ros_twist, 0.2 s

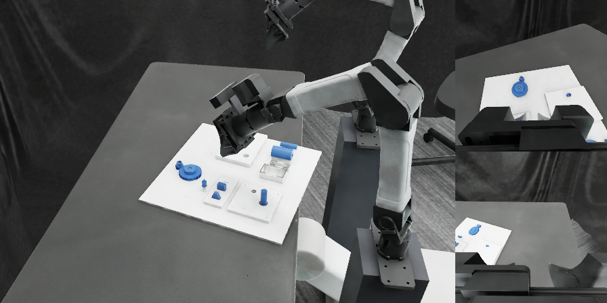R 318 -360 228, 74 4 -67, 2 -100 -4, 74. L 402 37 93, 68 -32 -66, -43 -90 -1, 25. Camera 287 999 829, 9 -79 -61, -99 -12 0

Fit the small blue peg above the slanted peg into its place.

right_twist: {linear: {x: 0.000, y: 0.000, z: 0.000}, angular: {x: 0.00, y: 0.00, z: 0.00}}
right_gripper: {position: 0.074}
left_twist: {linear: {x: -0.011, y: -0.094, z: -0.009}, angular: {x: 0.17, y: 0.27, z: -0.26}}
left_gripper: {position: 0.026}
